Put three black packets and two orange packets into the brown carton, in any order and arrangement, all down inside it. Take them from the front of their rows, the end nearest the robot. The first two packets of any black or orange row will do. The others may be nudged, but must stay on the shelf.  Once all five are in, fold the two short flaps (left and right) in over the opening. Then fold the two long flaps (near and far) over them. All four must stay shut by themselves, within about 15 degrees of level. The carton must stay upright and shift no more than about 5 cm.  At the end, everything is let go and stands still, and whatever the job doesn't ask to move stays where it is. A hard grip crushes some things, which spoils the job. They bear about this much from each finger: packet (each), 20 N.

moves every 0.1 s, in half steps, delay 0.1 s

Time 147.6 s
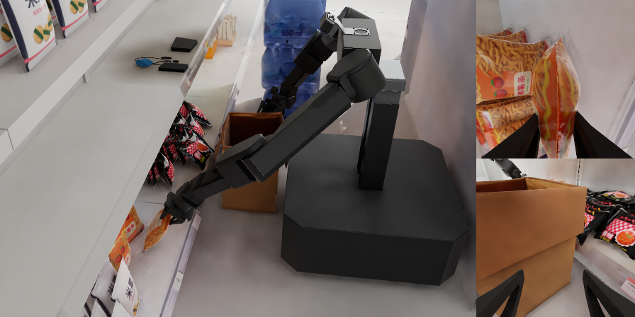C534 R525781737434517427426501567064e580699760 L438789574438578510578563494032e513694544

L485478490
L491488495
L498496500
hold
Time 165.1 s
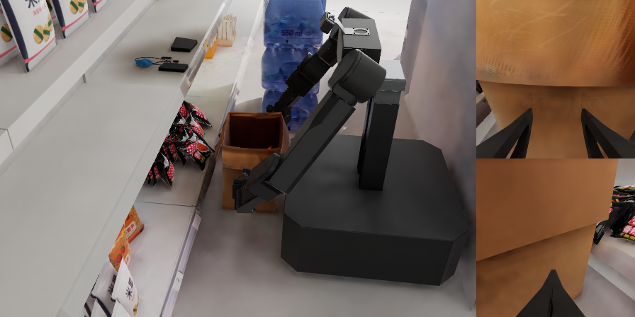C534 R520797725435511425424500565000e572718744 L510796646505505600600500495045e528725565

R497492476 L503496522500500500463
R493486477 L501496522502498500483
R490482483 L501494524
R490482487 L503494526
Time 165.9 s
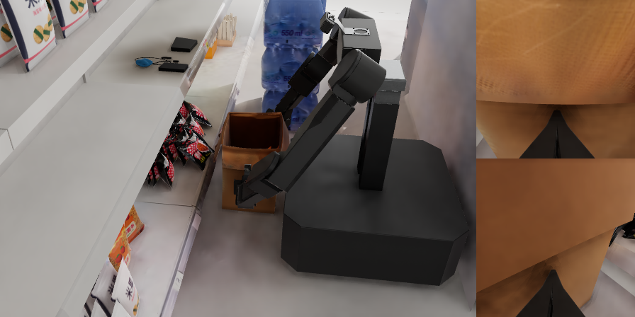C534 R520798718435514425424500565000e575717746 L510796653505508600600501495000e528726569

R487480477493498505500 L504482530
R483482478492498503500 L506478531506500499500
R473482479492498503500 L500478530508502499500
R463482480493498505500 L496478531508502499500
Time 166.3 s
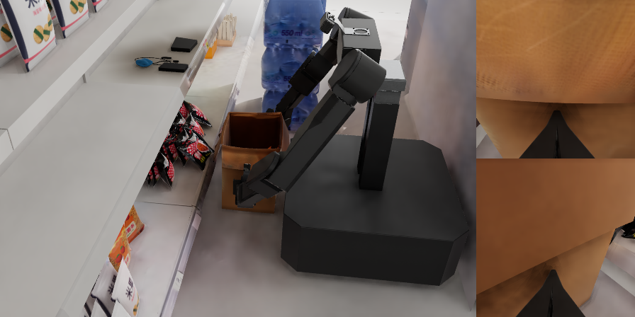C534 R520798718435514425424500565000e575716747 L510797653504509600600501496000e528726569

R455484482493500507500 L488480532506502499500
R445482483495500507500 L480480533
R443482481497498506500 L474480532506500501500
R445482479497496506500 L472480530
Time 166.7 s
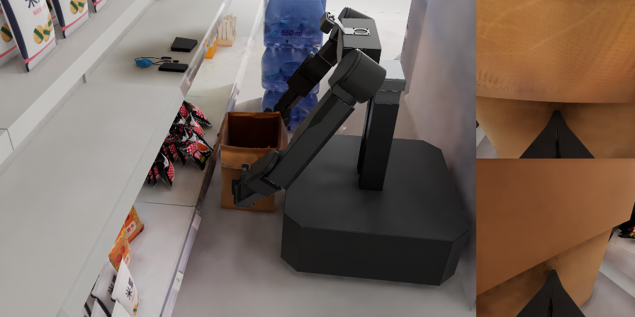C534 R517797719434513426425501566000e573717745 L508797654504508600600499496000e528726572

R447484477495496505500 L471480528
R449484476495498505500 L471480526
R455484476497498506500e478506485 L479480525
R462482475495496507500 L489478526
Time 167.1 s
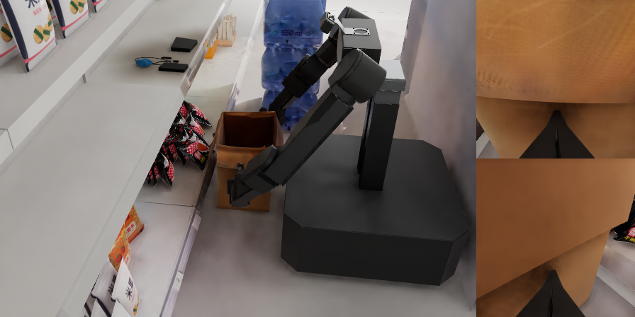C534 R512797720435514425424500565000e569718742 L503796655503508600600499497000e526725576

R467482478493500505500 L494480519
R470484484495500505500 L496482513506502501500
R471484494495498507500 L492486503
R474486503497498506500 L492490497
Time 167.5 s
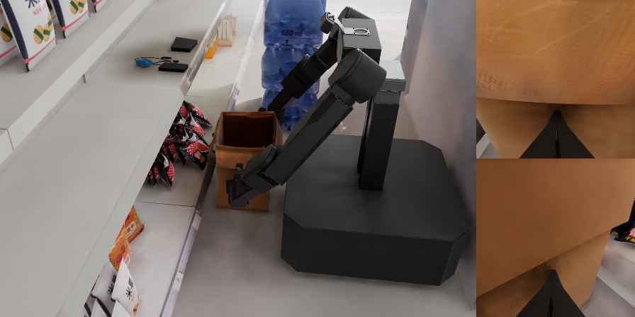C534 R512797719435512425424502565000e568718741 L503796654503507600600499497000e526725576

R472480502 L492490497
R478472499 L489492495
R479452497 L489492491
R483440496495500507500 L489492489
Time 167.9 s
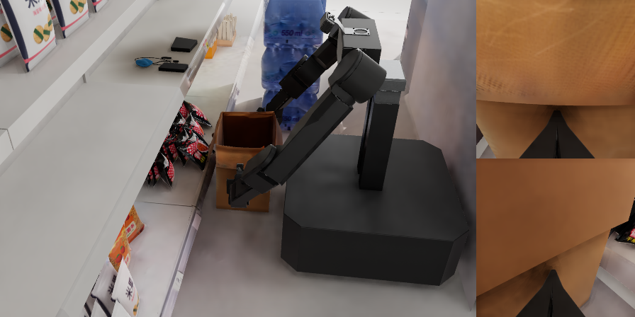C534 R510797719436514424424501565000e567718741 L504796654504505600600499496000e526725577

R488450500493500507500 L489492489
R496472501495500505500 L489492493
R491478509497500504500 L489494491
R490478519497500504500 L489494491
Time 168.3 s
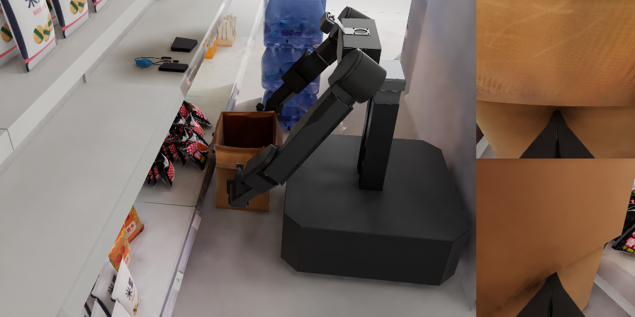C534 R509792719436512424424502564000e570715746 L504795654504505600600499496000e526725577

R490478532 L489492493
R489482542 L489494493
R484498530 L491498491
R478510521503502506500 L497502492
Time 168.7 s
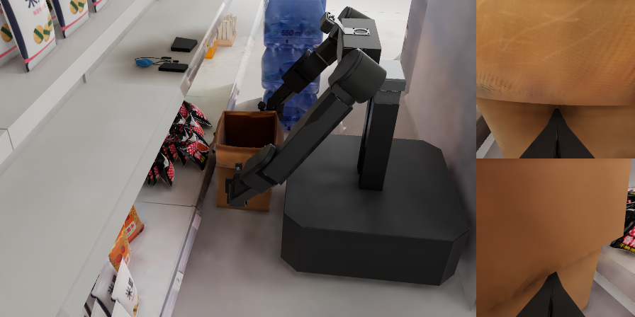C534 R512791725436510424423502564000e568716744 L502795654504505600600500496000e525724576

R475520507 L497500494
R480512499
R480500503
R482486504
